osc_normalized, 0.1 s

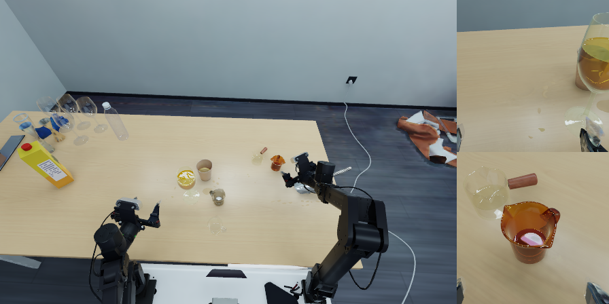R 453 -276 84, 73 44 -52, 52 -86 -1, 87. L 237 295 158, 96 -16 -22, -16 -99 1, 86. Camera -86 -2 872, 62 1 -78, 3 -100 1

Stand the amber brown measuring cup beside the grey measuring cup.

[0.058, 0.025, -0.035, 0.000, -0.001, 0.013, -0.98, 0.000, 0.000, 0.000, 0.000, 0.000, 0.000, -0.97]
